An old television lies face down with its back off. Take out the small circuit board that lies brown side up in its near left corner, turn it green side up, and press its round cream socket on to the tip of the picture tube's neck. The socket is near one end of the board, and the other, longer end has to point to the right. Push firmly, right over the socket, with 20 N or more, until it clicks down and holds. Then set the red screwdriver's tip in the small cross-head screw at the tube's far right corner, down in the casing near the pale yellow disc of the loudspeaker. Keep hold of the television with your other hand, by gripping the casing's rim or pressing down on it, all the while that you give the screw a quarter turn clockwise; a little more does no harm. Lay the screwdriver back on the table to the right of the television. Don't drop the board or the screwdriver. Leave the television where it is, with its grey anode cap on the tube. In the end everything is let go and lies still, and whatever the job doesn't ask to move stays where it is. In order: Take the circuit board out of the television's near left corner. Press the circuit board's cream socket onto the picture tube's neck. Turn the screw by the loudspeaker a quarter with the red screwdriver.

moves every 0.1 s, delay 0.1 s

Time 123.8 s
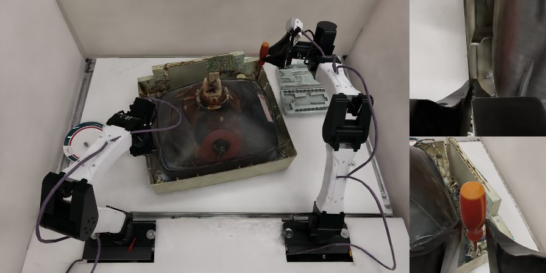C561 R547681432404509526526492596030 L448714355492594532598501520004

R499505499 L501503500
R499505498 L501503500
R499505498 L501503500
R499505498 L501503500
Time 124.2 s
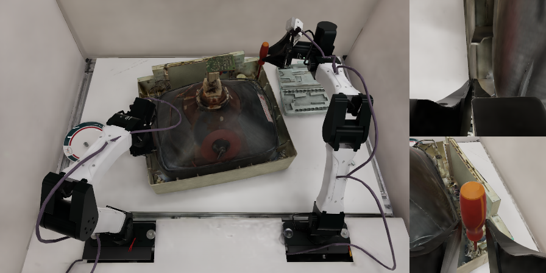C561 R547681432404509526526491596029 L448714355492594532598501520004

R499505498 L501503500
R499505499 L501503500
R499505499 L501503500
R500505499 L501503500
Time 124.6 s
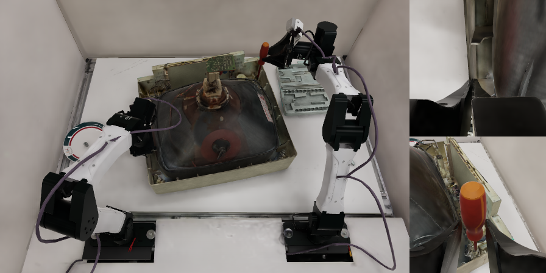C561 R547681432404509526525491596029 L448714355492594532598501520004

R500505499497500500490 L501503500
R501505499497500500490 L501503500
R500504499 L501503500
R500504499 L501503500
R500504500 L501503500
R500490497501500499490 L501503500
R500477494504500499490 L501503500
R500477495503500499490 L501503500
R500478496 L501503500
R500478497503501500490 L501503500
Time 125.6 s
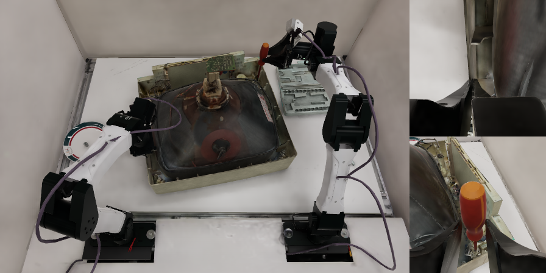C561 R547681432404509525524490596029 L448714355492594532598501520004

R500478497503501500490 L501503500
R500480496 L501503500
R500482494501501500490 L501503500
R500482494 L501503500
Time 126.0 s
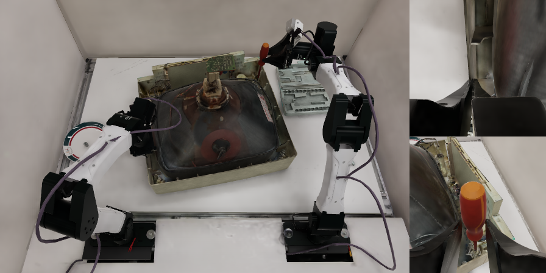C561 R547681432404510526525491596029 L448714355492594532598501520004

R499482494 L501503500
R499482494 L501503500
R499482494 L501503500
R500482494 L501503500
R499482494 L501503500
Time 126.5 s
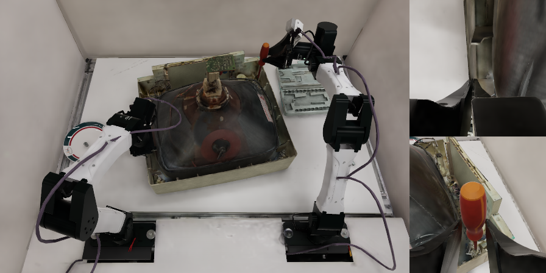C561 R547681432404510527526491596029 L448714355492594532598501520004

R499482494 L501503500
R499483497504499501490 L501503500
R499484499506499501490 L501503500
R499486500506499500490 L501503500
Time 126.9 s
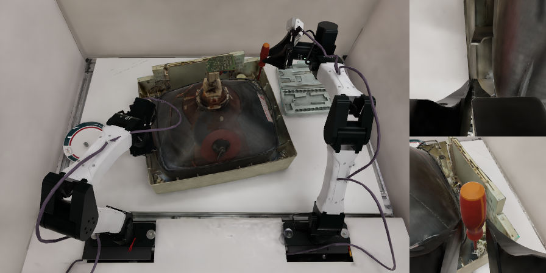C561 R547680430404510527527495596029 L448714355492594532598501520004

R499490501506498500490 L501503500
R500494501505499500490 L501503500
R500495502505499500490 L501503500
R500496502504499500490 L501503500
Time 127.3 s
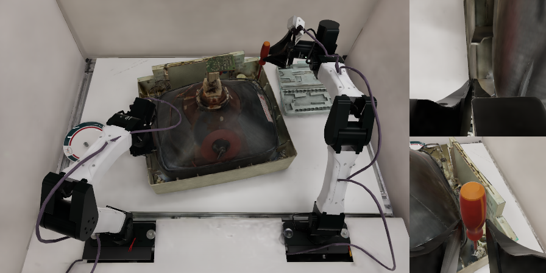C561 R547678430404509526526492596029 L448714355492594532598501520004

R500498501 L501503500
L501503500
L501503500
L501503500
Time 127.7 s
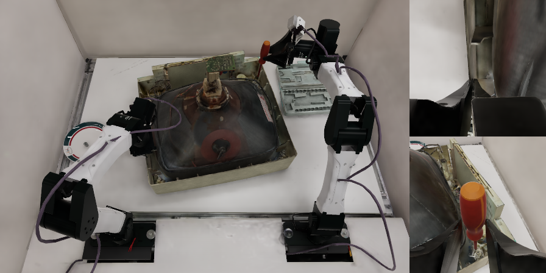C561 R547677430404509526525491596029 L448714355492594532598501520004

L501503500
L501503500
L501503500
R500502501 L501503500
R500502501 L501503500
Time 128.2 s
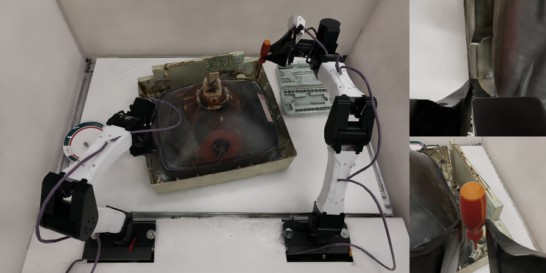C561 R547676430404509526525490596029 L448714355492594532598501520004

R500502501 L501503500
R500503501 L501503500
R500504501 L501503500
R500504501 L501503500
R501506502 L501503500
R501509502 L501503500
R501511503498501500490 L501503500
R500513504497501500490 L501503500
R500514504497500500490 L501503500
R501514504497501500490 L501503500
R501514504497501500490 L501503500
R501514504497501500490 L501503500
R500514504497501500490 L501503500
R500514504497501500490 L501503500
R500513503497501500490 L501503500
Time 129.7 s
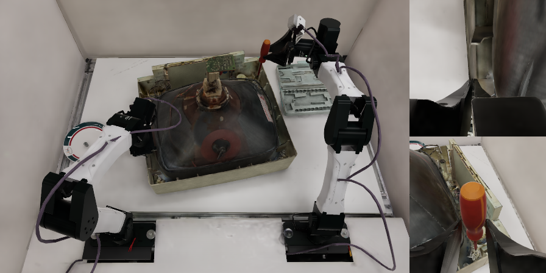C561 R547677430404509526525490596029 L448714355492594532598501520004

R501509503 L501503500
R501505502 L501503500
R501502501 L501503500
L501503500
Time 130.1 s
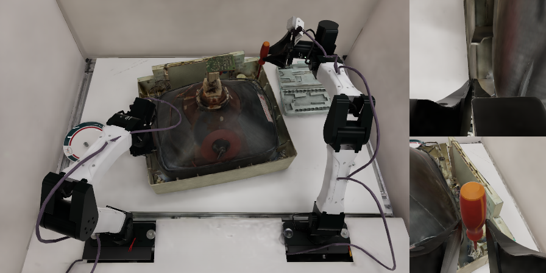C561 R547679431404509526525491596029 L448714355492594532598501520004

L501503500
L501503500
L501503500
L501503500
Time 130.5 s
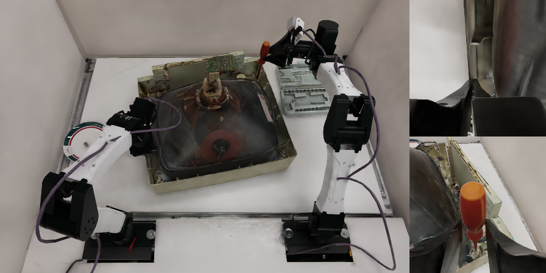C561 R547679431404509526526491596029 L448714355492594532598501520004

R500503499 L501503500
R500504500 L501503500
R500504500 L501503500
R500503501499500500490 L501503500
R500505501 L501503500
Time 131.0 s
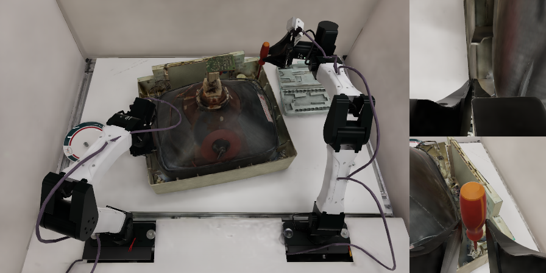C561 R547680431404509526526491596029 L448714355492594532598501520004

R500506502 L501503500
R500506502498500500490 L501503500
R501506502 L501503500
R501505502 L501503500
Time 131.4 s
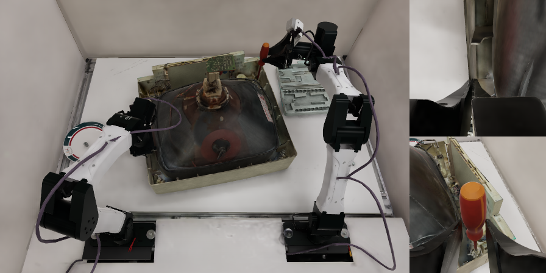C561 R547681431404509526526492596029 L448714355492594532598501520004

R501504502 L501503500
R500504501 L501503500
R500504501 L501503500
R500504501 L501503500
R500504501 L501503500
R500504501 L501503500
R500504501 L501503500
R500504501 L501503500
R500504501 L501503500
R500504501 L501503500
R500504501 L501503500
L501503500
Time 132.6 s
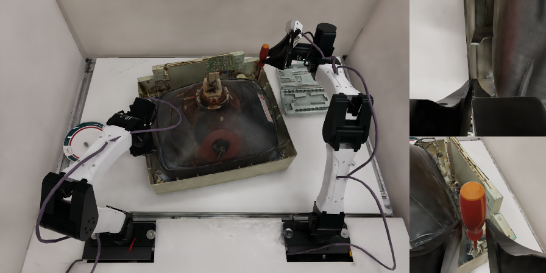C561 R547683432404509526525492596030 L448714355492594532598501520004

L501503500
L501503500
R500504503495501498490 L501503500
R499510506492501496490 L501503500
R499514505492502496490 L501503500
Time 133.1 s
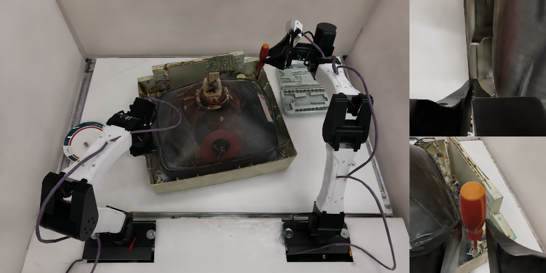C561 R547683433404511526525495597030 L448714355492594532598501520004

R500517502493502497490 L501503500
R501517499495506497490 L501503500
R501517500495509498490 L501503500
R501518499494515498490 L501503500
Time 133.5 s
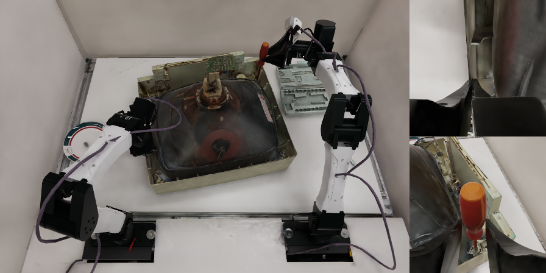C561 R547683433404512526525495597030 L448714355492594532598501520004

R501518501493521498490 L501503500
R501519502492526498490 L501503500
R502519503490528499490 L501503500
R503520504490529499490 L501503500
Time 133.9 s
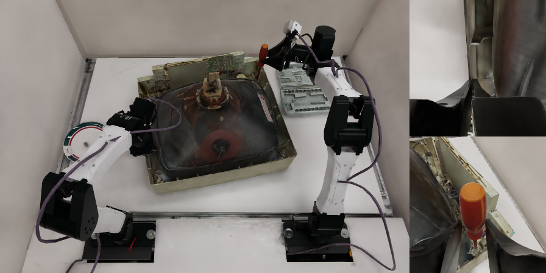C561 R547683432410512541541492591030 L448714355492594532598501520004

R503521504489529500490 L501503500
R504522503489529500490 L501503500
R504524502489529500490 L501503500
R505524501490529499490 L501503500
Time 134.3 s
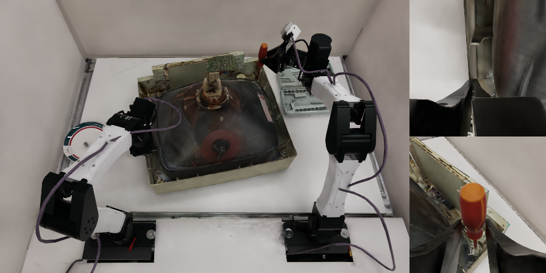C561 R547683433422513561561493579030 L448714355492594532598501520004

R505526500490529499490 L501503500
R505527499490529499490 L501503500
R506528498489528499490 L501503500
R507529498489528499490 L501503500
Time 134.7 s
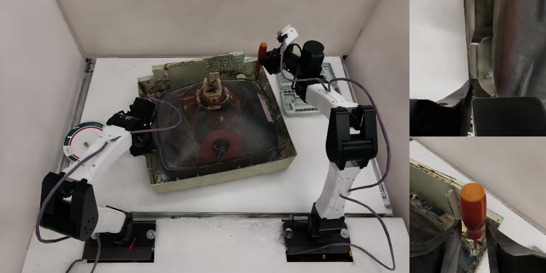C561 R547683433438513578578494563030 L448714355492594532598501520004

R507530497489528498490 L501503500
R508530496489528498490 L501503500
R509531495489529498490 L501503500
R510531494489529498490 L501503500
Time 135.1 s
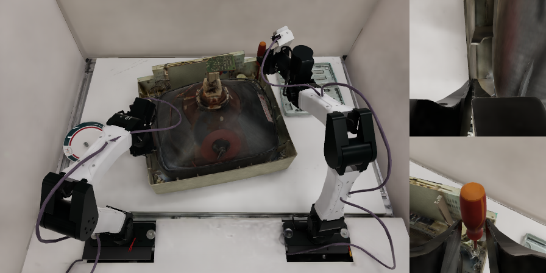C561 R546683434458514590590494543029 L448714355492594532598501520004

R510531493490528498490 L501503500
R511531492490528498490 L501503500
R511530492490528498490 L501503500
R511530491490528498490 L501503500
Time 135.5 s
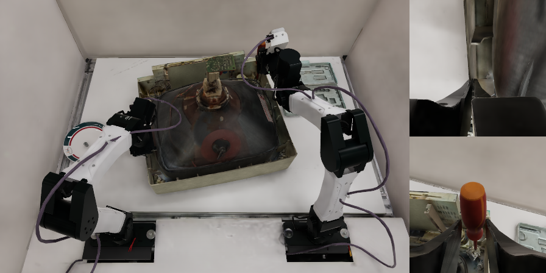C561 R546683435480513597598494521029 L448714355492594532598501520004

R510529492490528498490 L501503500
R510528493490528498490 L501503500
R509526495491528498490 L501503500
R509526494491527498490 L501503500
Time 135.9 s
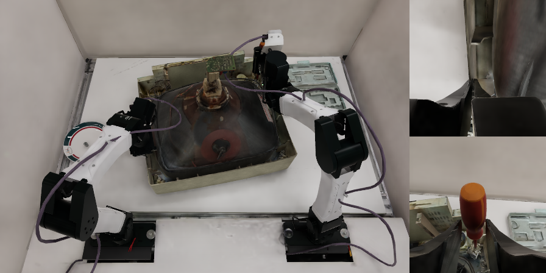C561 R547683434504514599600495497029 L448714355492594532598501520004

R509525494491527498490 L501503500
R509524494492527498490 L501503500
R508523493492527498490 L501503500
R507522493493526498490 L501503500
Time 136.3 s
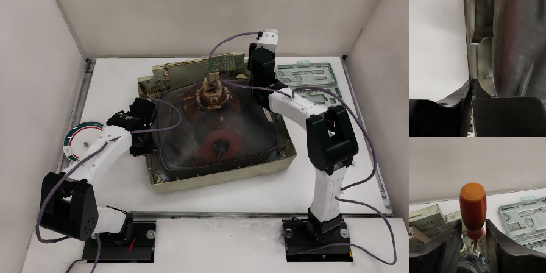C561 R548683435527515595596496474029 L448714355492594532598501520004

R507521492493526498490 L501503500
R506521492494523498490 L501503500
R505520492494519498490 L501503500
R505520492494513498490 L501503500
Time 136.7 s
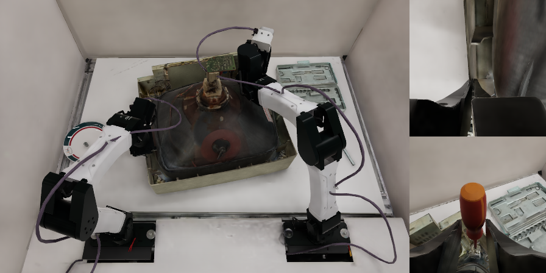C561 R548683435546516587589496454029 L448714355492594532598501520004

R504520492494508498490 L501503500
R503520492494504498490 L501503500
R502520493493502497490 L501503500
R501520494493501497490 L501503500
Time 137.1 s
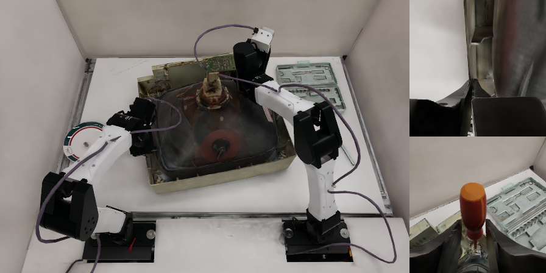C561 R549683434551516585586498449029 L448714355492594532598501520004

R501519494493501496490 L501503500
R500519494493501496490 L501503500
R500519494493500496490 L501503500
R499519495493500496490 L501503500
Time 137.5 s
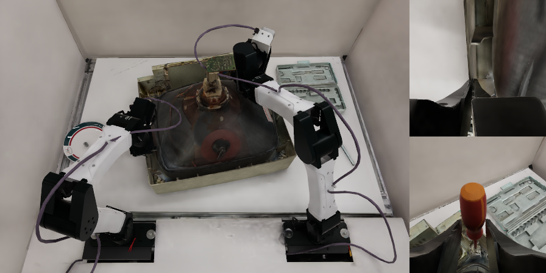C561 R549683434552516584585500447029 L448714355492594532598501520004

R499519495493499496490 L501503500
R499519495493499496490 L501503500
R499512496493499496490 L501503500
R499505496493499496490 L501503500
R500492497494499497490 L501503500
R500480498496499497490 L501503500
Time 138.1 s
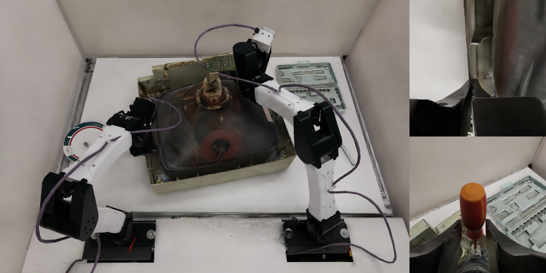C561 R549683434552517584585499447029 L448714355492594532598501520004

R501467498498499497490 L501503500
R503456498500500498490 L501503500
R504444498503501499490 L501503500
R506435499506502500490 L501503500
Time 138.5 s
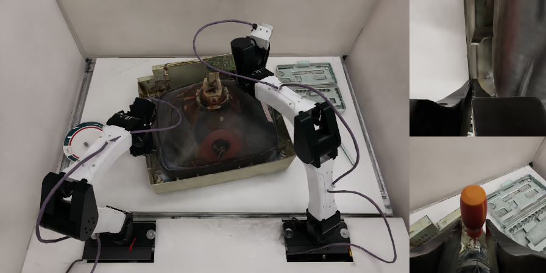C561 R548680434551522583586493450030 L448714355492594532598501520004

R510434500506499502490 L501503500
R515436499504497502490 L501503500
R528455497497494503490 L501503500
R538469496492491503490 L501503500
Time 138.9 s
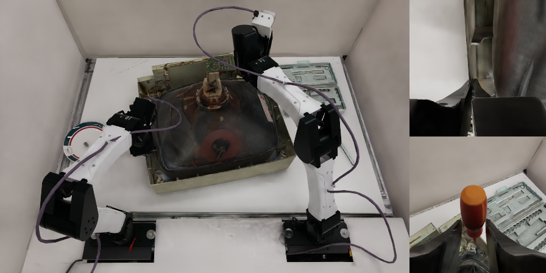C561 R550671434550524583587489451029 L448714355492594532598501520004

R536474495494491504490 L501503500
R535476491494491506490 L501503500
R537479486493492505490 L501503500
R538483485493493503490 L501503500
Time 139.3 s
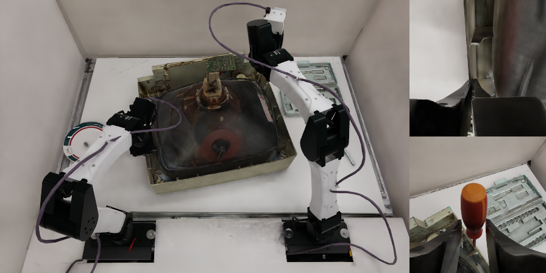C561 R557675434540539583592488462030 L448714355492594532598501520004

R541492483490494503490 L501503500
R542500480487495501490 L501503500
R539500481488496500490 L501503500
R539508477486495500490 L501503500500501500531
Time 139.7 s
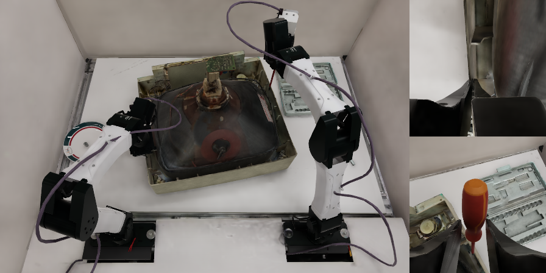C561 R565682431531555578595490469030 L448714355492594532598501520006

R537512474484494500490 L501503500500501500531
R531505477488494500490 L501503500500501500527
R527501477489494503490
R524498477490493504490
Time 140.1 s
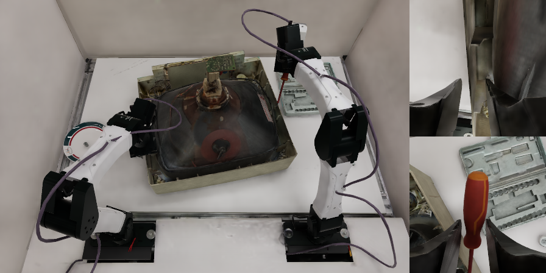C561 R571693424527570566596487474030 L448715355492594532598501520034

R522493481493493503490
R522495479493493505490 L501493497
R516495478493492508490 L501487494
R508490483497492508490 L501485494
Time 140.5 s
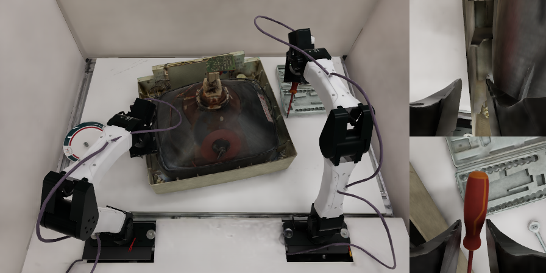C561 R580702415523583551597485479030 L448715355492595532598501520034

R507490481496491509490 L502473490
R508491480496491510490 L502461489
R508488484498492509490 L502459491
R510490480496493509490 L501457488
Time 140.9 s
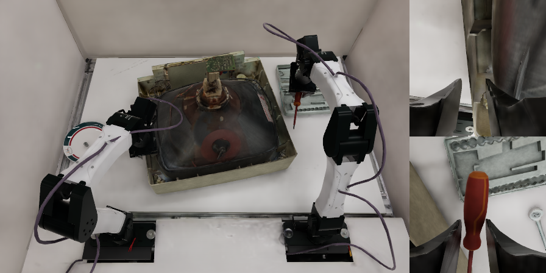C561 R583709407515592536598490486030 L449709353493594532598501517034

R509491478495492510490 L500460484
R507490481497492509490 L500464483499497501500
R508494477495492510490 L499466484500497501500
R509497475493492510490 L497470485500497501500
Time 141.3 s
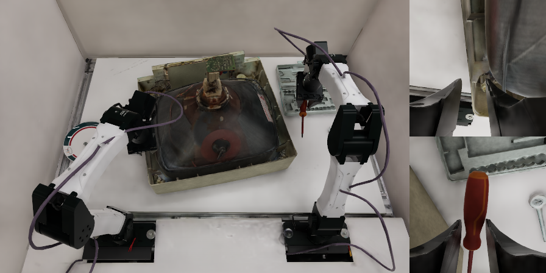C561 R587714398507597523599495490030 L451700351494595532599500517034

R507495479495492509490 L496475487500496501500
R508499477493492510490 L495480491500497501500
R509504474491492510490 L496485493501497501500
R507504478493492510490 L496488495501497501500
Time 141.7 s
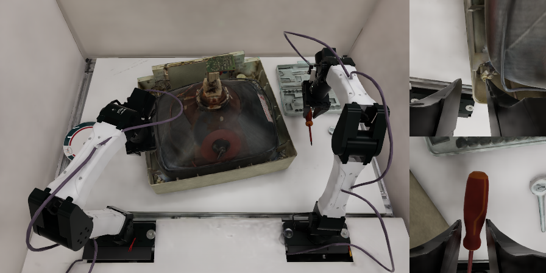C561 R591716389499599510600501494030 L450697348494595530599501517034

R508511475489492510490 L496488496502497501500
R507516474487492511490 L497488498502497501500
R504514481490492510490 L497488498503497501500
R502517485492493509490 L497489499503498500500
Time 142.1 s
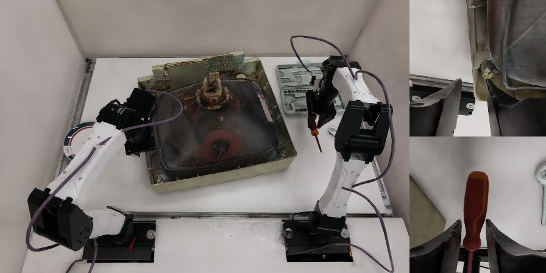C561 R595722381492599493600508498030 L450696348493595530598501518034

R500516491495494508490 L497493498
R498513496498495508490 L498497499
R498513499500497506490
R498511502503498505490
